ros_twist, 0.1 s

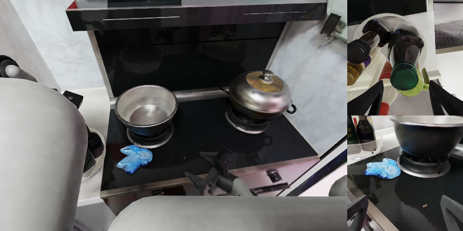R 347 -21 111, 61 78 -17, 79 -62 0, 89. L 369 387 274, -1 0 -100, -100 -1 1, 55. Base. Camera 62 60 636, 70 -1 -72, 0 -100 2

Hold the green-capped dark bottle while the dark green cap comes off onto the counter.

right_twist: {linear: {x: 0.000, y: 0.000, z: 0.000}, angular: {x: 0.00, y: 0.00, z: 0.00}}
right_gripper: {position: 0.089}
left_twist: {linear: {x: 0.002, y: -0.012, z: -0.056}, angular: {x: -0.01, y: -0.01, z: -0.04}}
left_gripper: {position: 0.055}
cmd_vel: {linear: {x: 0.000, y: 0.000}, angular: {z: 0.00}}
